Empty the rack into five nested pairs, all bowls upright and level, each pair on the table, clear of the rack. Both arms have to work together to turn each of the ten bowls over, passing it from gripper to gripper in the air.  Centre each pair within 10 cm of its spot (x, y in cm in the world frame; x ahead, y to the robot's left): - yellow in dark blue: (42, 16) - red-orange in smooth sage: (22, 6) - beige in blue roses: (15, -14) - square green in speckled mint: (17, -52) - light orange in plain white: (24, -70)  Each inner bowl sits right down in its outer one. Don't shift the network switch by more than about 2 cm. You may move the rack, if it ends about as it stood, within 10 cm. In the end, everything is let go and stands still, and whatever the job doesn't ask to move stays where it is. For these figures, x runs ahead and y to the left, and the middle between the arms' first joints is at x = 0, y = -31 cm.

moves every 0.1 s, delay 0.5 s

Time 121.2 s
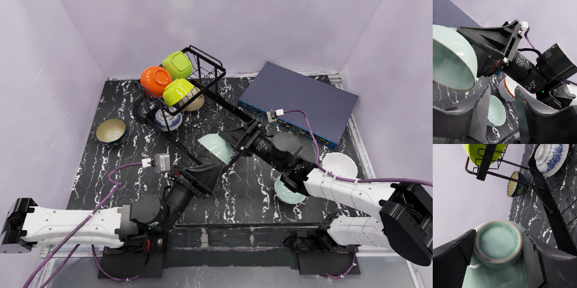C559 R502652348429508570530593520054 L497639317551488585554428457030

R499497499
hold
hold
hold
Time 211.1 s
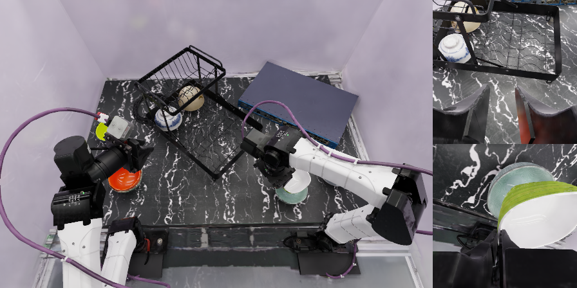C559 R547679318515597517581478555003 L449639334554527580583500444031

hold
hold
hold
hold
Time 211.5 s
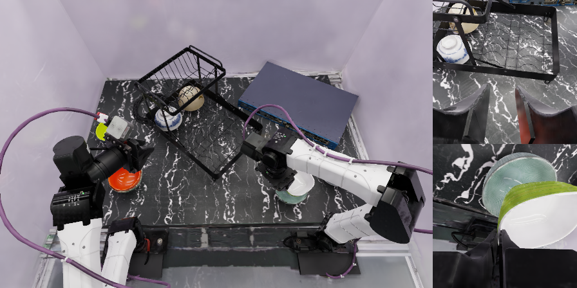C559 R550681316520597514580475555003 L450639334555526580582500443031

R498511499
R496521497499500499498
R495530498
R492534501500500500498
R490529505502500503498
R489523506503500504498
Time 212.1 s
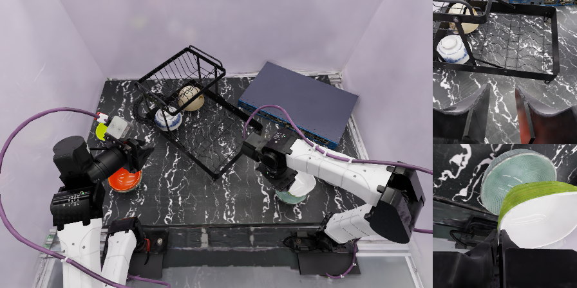C559 R551681315522597513579475556003 L450639334555526580582500443031

R489518506503500505498
R490516505503500504498
R492512504502501503498
R494509503501501503498
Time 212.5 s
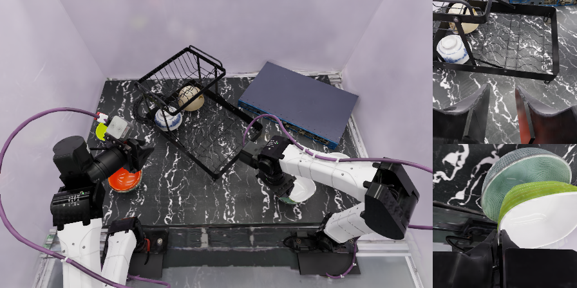C559 R553689313527596509578473557003 L450639334555526580583500444031

R494508502501501503498
R493508502500501503498
R493508501500501503514
R493508501500501503508
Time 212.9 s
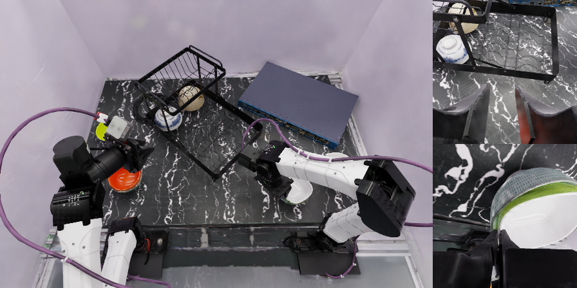C559 R552693313526596511578473557003 L450639334555526580583500444031

R493507501500501503506
R493503501500501504500
R494503502501501503500
R494503502501500503500
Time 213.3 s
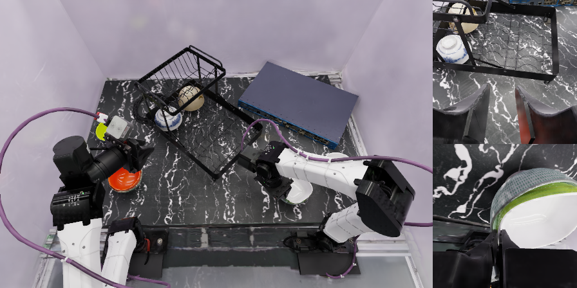C559 R552694314526596511577472557003 L450639334555526580583500444031

R494503501501500503500
R495502501
R495500502500501503507
R496498502500501503507
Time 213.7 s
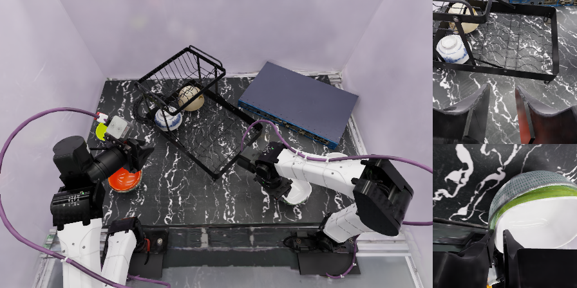C559 R552695313526596511577472557010 L450639334554526580583500444031

R495493501500500503506
R495488499
R494481499
R492475498
R482470508504502509500
R475469516506503514500
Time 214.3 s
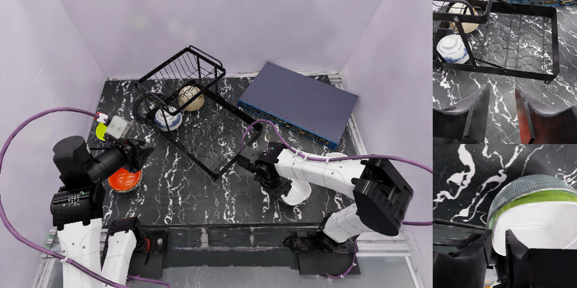C559 R551695314525596511578473557016 L450639334554526580583500444031

R469470523509503519540
R464470529511504523540
R470473526510503520538
R466474530511504522511
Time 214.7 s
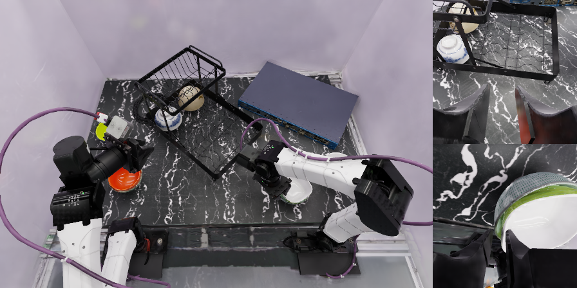C559 R550693314524596512579474556016 L450639334554526580583500444031

R463475533511503523507
R466476531510503521500
R462474535512503523500
R459474537513503524500
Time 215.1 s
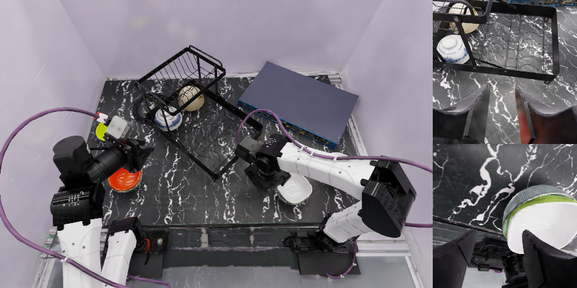C559 R543689319512598516583481553056 L450639334554526580583500444031

R462475534512503522500
R460475538512503524500
R458475541513503525500
R460476539512503523500
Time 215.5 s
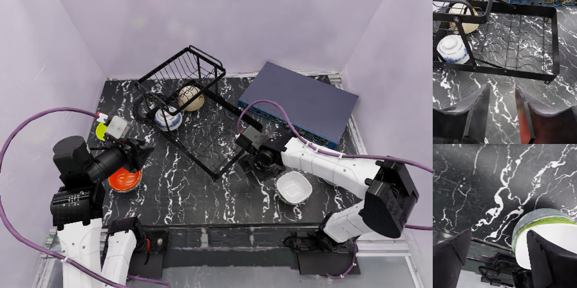C559 R535687326498597522587491548065 L450639334554526580583500444031

R458478541512503524500
R457480542512503524500
R461481539511503522500
R461482540512503523500
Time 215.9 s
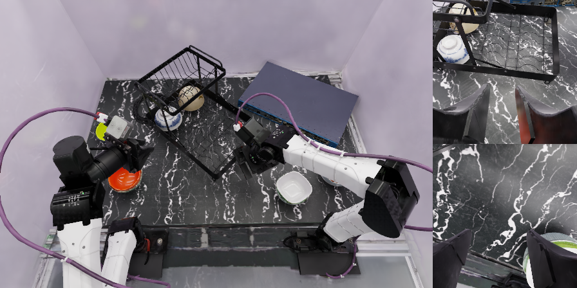C559 R527686334483594530589502545065 L450639334554526580583500444031

R460483541512503524500
R464484537511503522500
R463486539511503523500
R461485541512503524500
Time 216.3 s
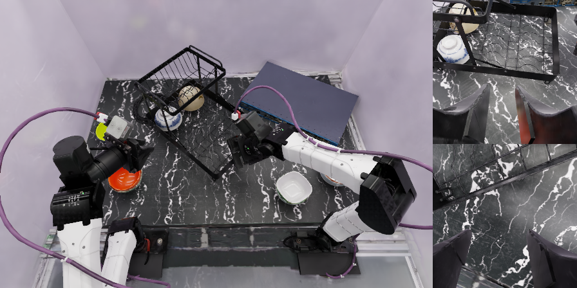C559 R518684343468587538590515542065 L450639334554526580583500444031

R464485538511502523500
R463485540512502524500
R462483541513502525500
R465480539513502524500
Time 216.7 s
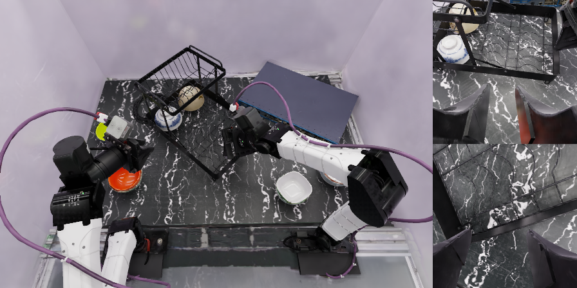C559 R509684352456577546588527539065 L450639334554526580583500444031

R464480540513502524500
R463479542514502525500
R464477540514502524500
R463476542514502525500
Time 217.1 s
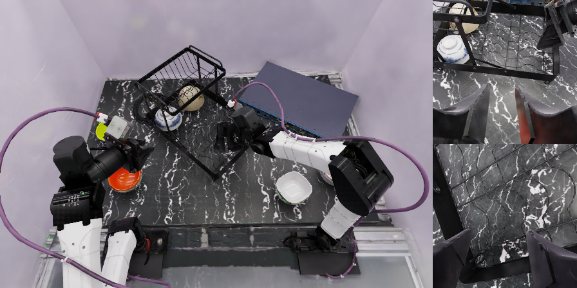C559 R500687361446566552584539538065 L450639334554526580583500444031

R460469544516501526500
R459462547517501527500
R457460548518501527500
R457459547518500527500
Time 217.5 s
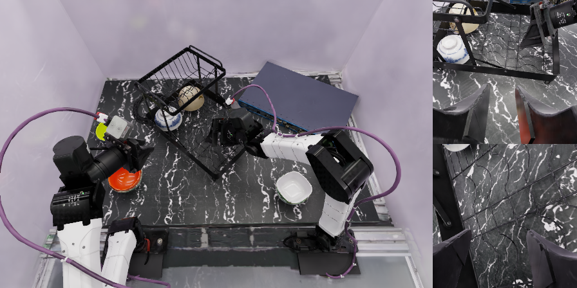C559 R491691370438554557578550537065 L450639334554526580583500444031

R457461547518500526500
R459465544517500524500
R465468537515499521500
R472472528513499516500
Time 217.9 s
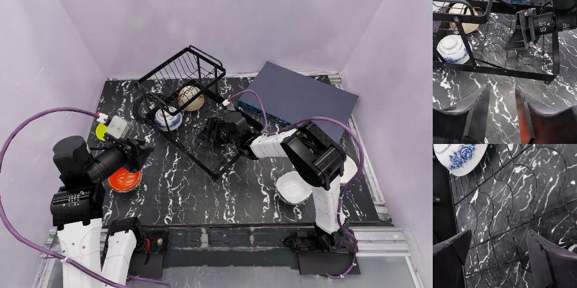C559 R483697379433541561571560537065 L450639334554526580583500444031

R477475522511499513500
R481478518509499510500
R487482514508500507500
R490485513507500505500
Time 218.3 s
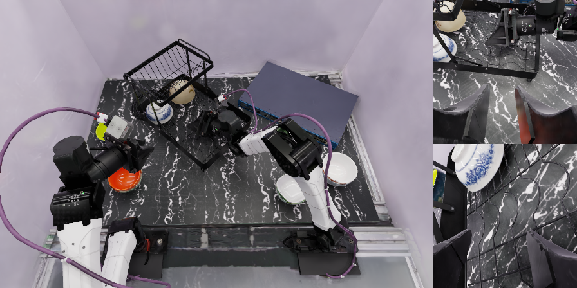C559 R471695390427521565558569543065 L450639334554526580583500444031

R491487513506500505500
R492487512506500504500
R491488512506500504500
R491490512505500504500
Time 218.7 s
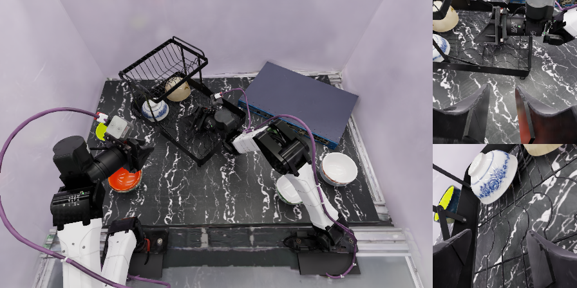C559 R464693395425509565550573548064 L450639334554526580583500444031

R492490511505500504500
R492492511505500504500
R493496509504500503500
R493498509504500503500
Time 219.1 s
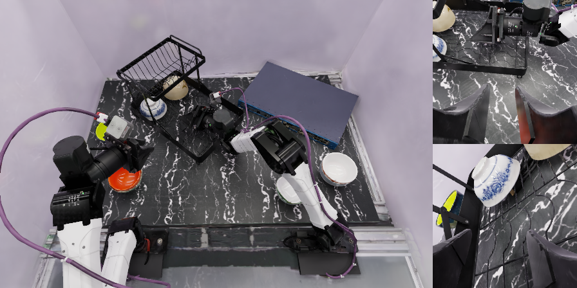C559 R463692397424505565547573549064 L450639334554526580583500444031

R495500507503500501500
R497503505
R498505504
R498505503
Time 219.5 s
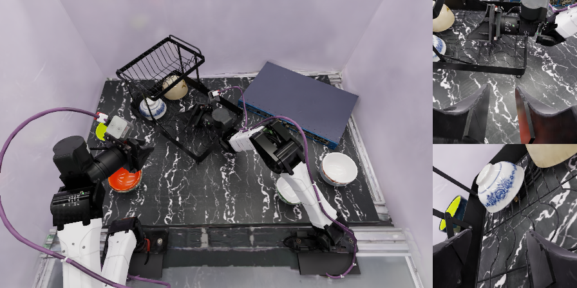C559 R461690399424501565545573551065 L450639334554526580583500444031

R498505503
R498505503
R499506502
R500506501
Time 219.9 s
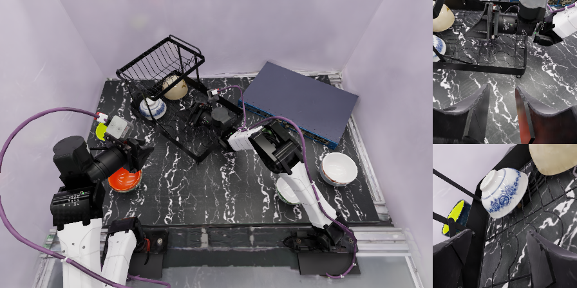C559 R460689401424498565543573553065 L450639334554526580583500444031

R501507500
R501507499
R501502499497500496491
R501497499495500494491
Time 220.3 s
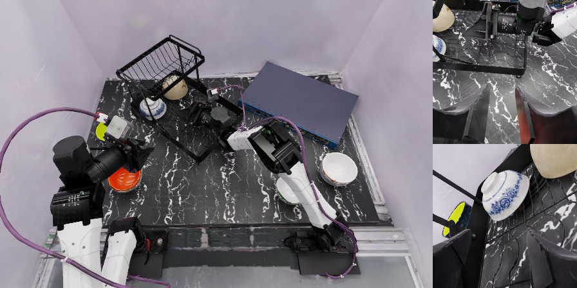C559 R459688401424496565543573554065 L450639334554526580583500444031

R503495498492500491483
R505490496489500488489
R508488496491499483484
R510482497494497480491
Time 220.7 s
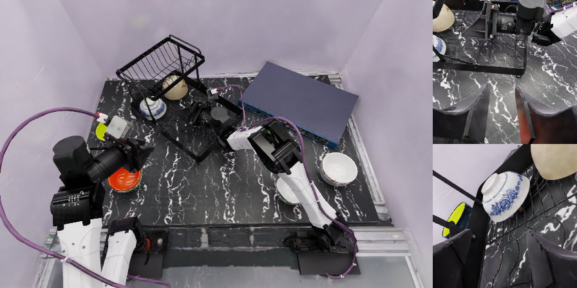C559 R459688402424496565543572554064 L450639334554526580583500444031

R513479497496495477485
R514475499497494477490
R517472499498493477484
R519470497499493476490
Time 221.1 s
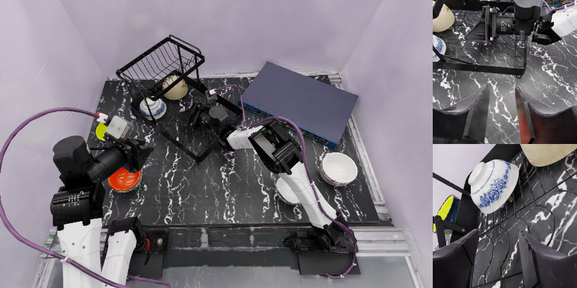C559 R459693401424506565548572549047 L450639334554526580583500444031

R522469495499492476485
R524468493499492475491
R527468490498492475489
R530467488498492475494
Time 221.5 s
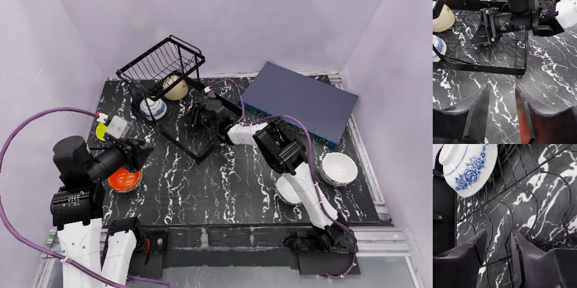C559 R462699400427530561563563545028 L450639334554526580583500444031

R534468486497493475492
R535467485497493475500
R533459487500493477500
R535458487501493477500
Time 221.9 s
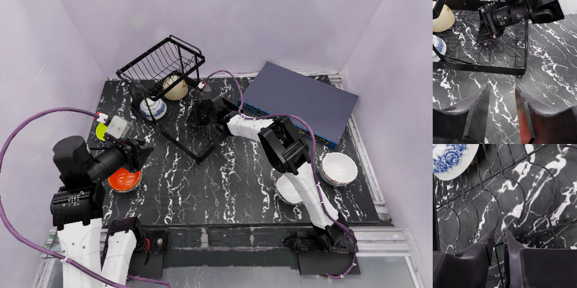C559 R466700400432548555573548549010 L450639334554526580583500444031

R537464485500493476500
R539469483499493475500
R536470484500493476500
R534477483500493476500
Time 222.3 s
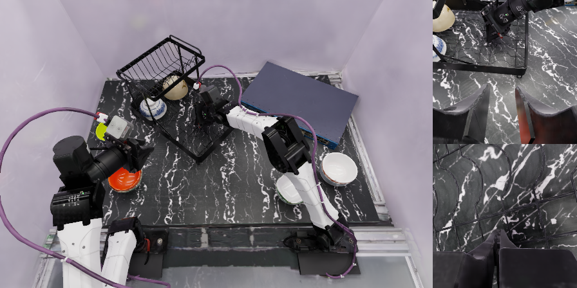C559 R473702395442568545578532553000 L450639334554526580583500444031

R531492481499495482500
R529501481500497489500
R526498480500499494500
R500500500500500500500
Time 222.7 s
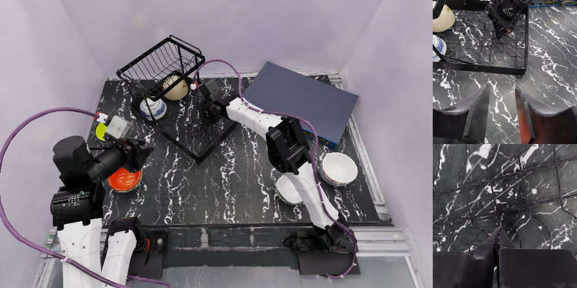C559 R483700392456581539580515559000 L450639334554526580583500444031

R500500500
R495499503
R498499499
R498499498
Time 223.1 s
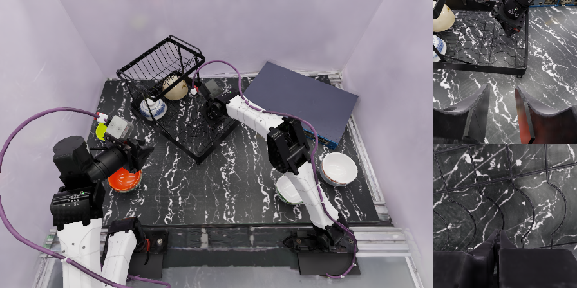C559 R490701389468588535578503562000 L450639334554526580583500444031

R498499498
R498492498
R497485497
R499480496
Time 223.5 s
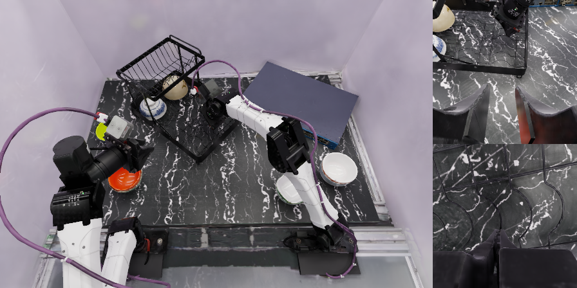C559 R490701389469588536578502563000 L450639334554526580583500444031

R501474495
R502475493
R503476490502500501500
R504477488
R505477488
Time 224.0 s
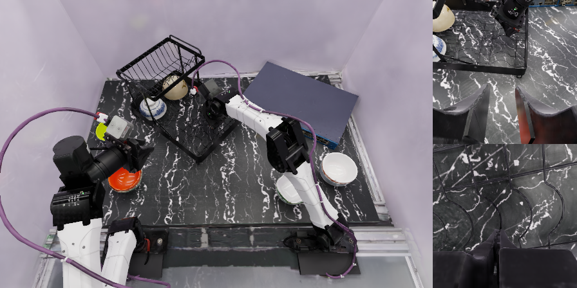C559 R490702389470589535578502563000 L450639334554526580583500444031

R506477489
R505477491
R505477491
R505477491
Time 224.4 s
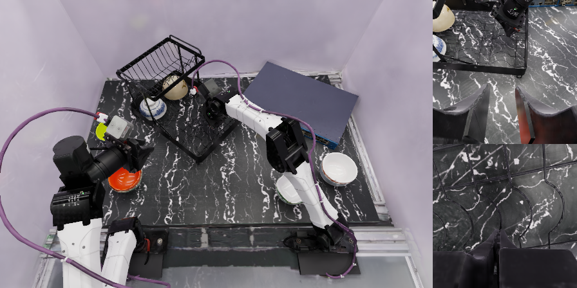C559 R491702389470589535578502563000 L450639334554526580583500444031

R505477491
R504477493
R498472499503500503500
R494468504505500505500
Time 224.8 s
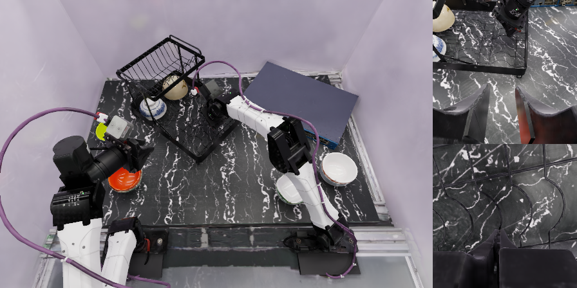C559 R491702389469588536578502563000 L450639334554526580583500444031

R493473505506500505500
R493482505504500504500
R494493504503500503500
R495503504
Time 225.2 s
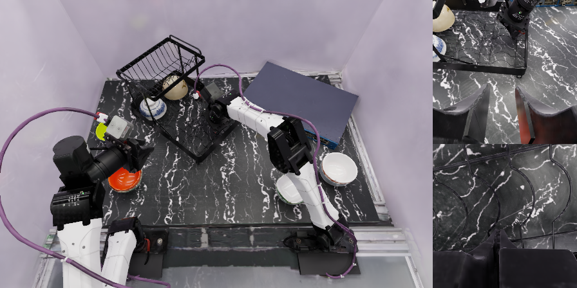C559 R494703385473591532578501563000 L450639334554526580583500444031

R496505504
R497505503
R498505502
R499506501
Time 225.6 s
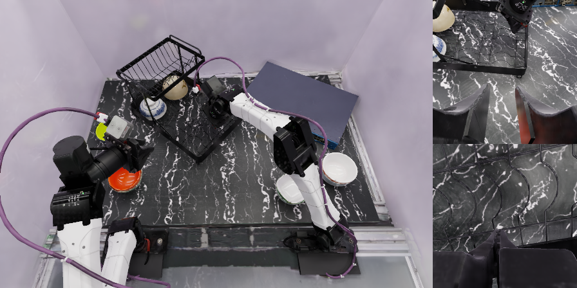C559 R494695386470589535578501563000 L450639334554526580583500444031

R501507499
R501507499
R502507499
R502506498
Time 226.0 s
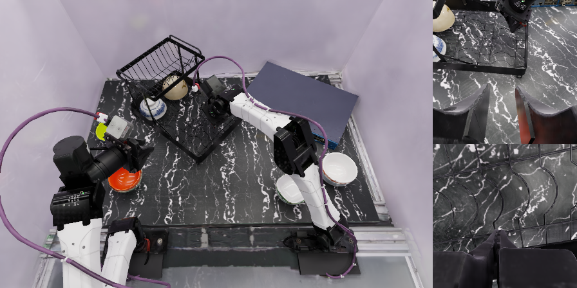C559 R492694387469587537578501563000 L450639334554526580583500444031

R502506498
R502506498
R501505499
R501504500
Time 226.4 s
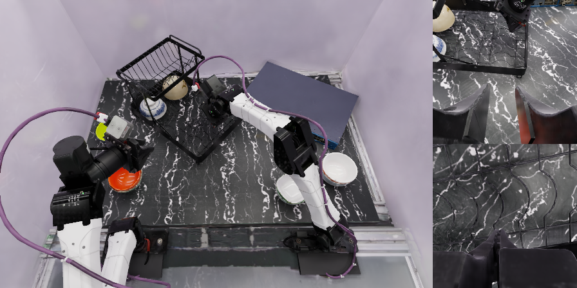C559 R492694387468587538578501563000 L450639334554526580583500444031

R500503500
R500503500
R504505497499500499500
R508507495
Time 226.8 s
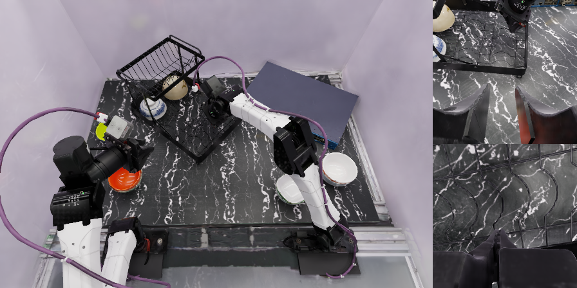C559 R492695387469587537578501563000 L450639334554526580583500444031

R513508492499500498500
R515503492
R513489493502499500500
R515487489501499499500
R518487485499499497500
R522488481497499496500
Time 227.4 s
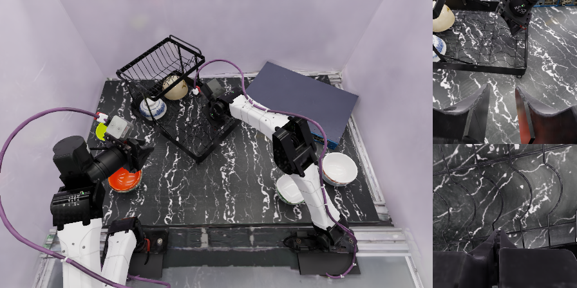C559 R494699385471589534578501563000 L450639334554526580583500444031

R526489477495499494500
R529490474493499493500
R531491473493499492500
R533492472492499492500
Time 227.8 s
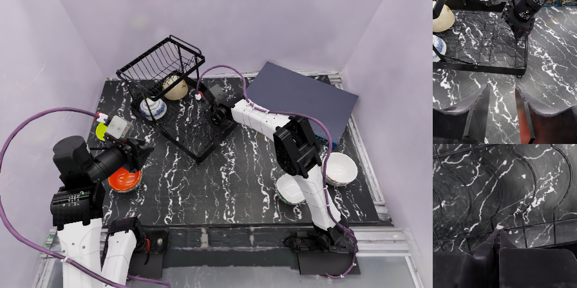C559 R496702383470589535578501563000 L450639334554526580583500444031

R534492471492500492500
R535493471491500491500
R536494471491500491500
R538495470490500491500
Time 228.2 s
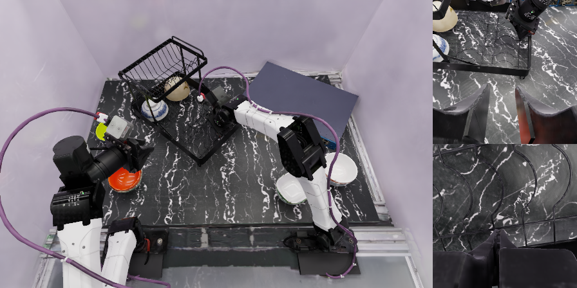C559 R498701380471589534578501563000 L450639334554526580583500444031

R539496469490500490500
R541497468489500490500
R541497468489500490500
R541498467489500489500
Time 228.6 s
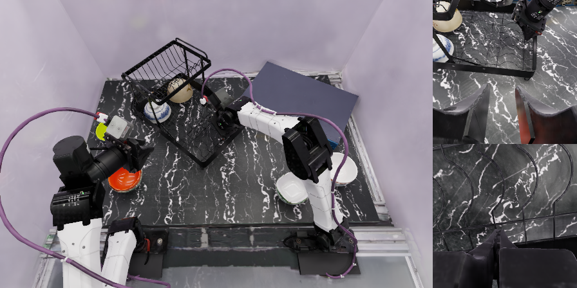C559 R502700376472591532577501563000 L450639334554526580583500444031

R542498466488500489500
R542499466488500489500
R543499465488500489500
R543500464488500488500
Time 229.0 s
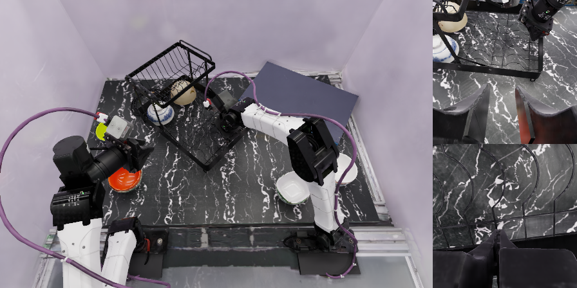C559 R506700371475592529577501563000 L450639334554526580583500444031

R538499469489500489500
R533499474490500490500
R529498479491500491500
R526497481492500492500
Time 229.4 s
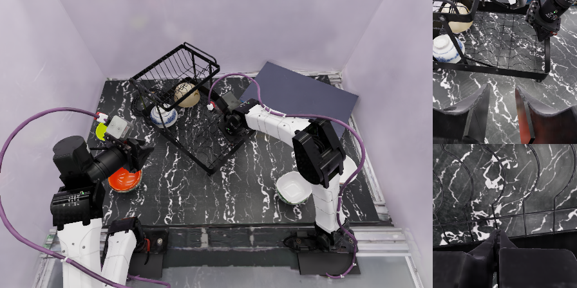C559 R510699367477594526578501563000 L450639334554526580583500444031

R520493488492500492500
R513489494492500492500
R505478502495500494500
R495472511499500498500
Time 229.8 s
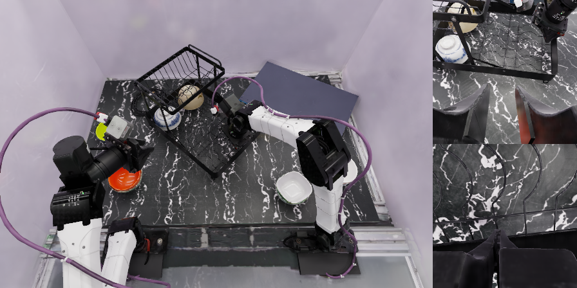C559 R514700363480595523578501563000 L450639334554526580583500444031

R490476514503502506514
R486479515506505514512
R482484515508507520523
R476481518510509525512
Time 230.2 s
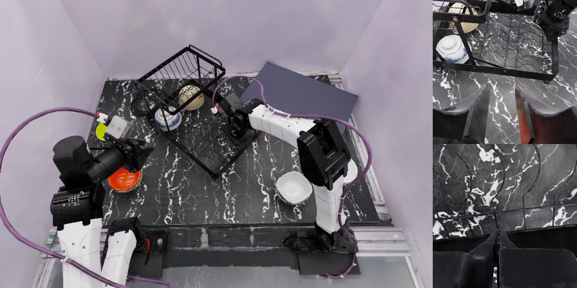C559 R515698363482596520578501563000 L450639334554526580583500444031

R468474522513510529521
R461469526515510532513
R459468527515510533521
R458469528515510534513
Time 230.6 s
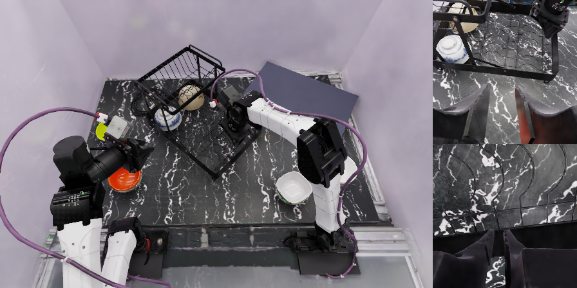C559 R514694365481596520579503561014 L450639334554526580583500444031

R457468530514510534522
R457466531515510535513
R456462532515510536512
R456461532515510536500
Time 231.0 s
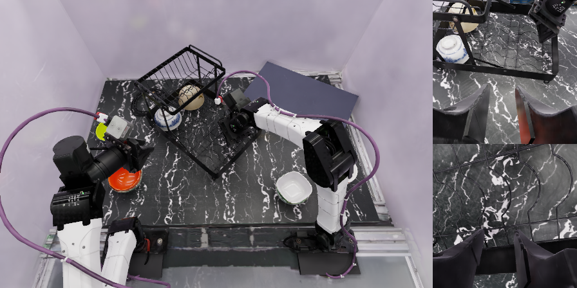C559 R509695367465589528583515554037 L450639334554526580583500444031

R456459532515509536500
R457460532515508535500
R465467525512505528500
R469475521510505525500
